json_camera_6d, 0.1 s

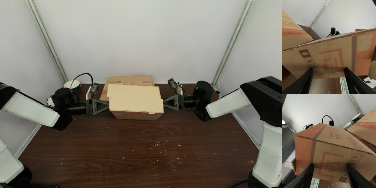R 91 42 583, -100 5 -7, -6 7 100, 74. L -144 53 584, 99 -8 11, 10 -10 -99, 74. Camera 582, 0 -77 -64
{"right": {"position": [0.091, 0.042, 0.583], "rotation": [-0.054, -0.997, 0.062, -0.064, 0.066, 0.996], "gripper": 0.074}, "left": {"position": [-0.144, 0.053, 0.584], "rotation": [-0.095, -0.991, 0.094, 0.105, -0.104, -0.989], "gripper": 0.074}}

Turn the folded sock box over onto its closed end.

{"right": {"position": [0.078, 0.048, 0.585], "rotation": [-0.016, -0.891, -0.454, -0.071, -0.451, 0.889], "gripper": 0.075}, "left": {"position": [-0.127, 0.057, 0.576], "rotation": [-0.025, -0.903, -0.429, 0.106, 0.424, -0.899], "gripper": 0.075}}
